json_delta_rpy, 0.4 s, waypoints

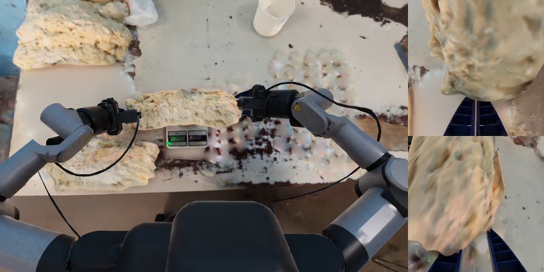R 472 -123 59, 29 64 -71, 93 -2 36, 32. L 432 287 43, 40 -26 -88, -91 -17 -37, 2. Camera 152 6 906, 22 -1 -97, 0 -100 1

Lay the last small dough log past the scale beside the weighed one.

{"right": {"position": {"x": -1.9, "y": 22.3, "z": 26.2}, "rotation": {"roll": 2.4, "pitch": -0.6, "yaw": 1.3}, "grip": 0.30}, "left": {"position": {"x": 4.9, "y": -18.2, "z": 25.5}, "rotation": {"roll": -2.3, "pitch": -1.3, "yaw": -0.7}, "grip": 0.02}}
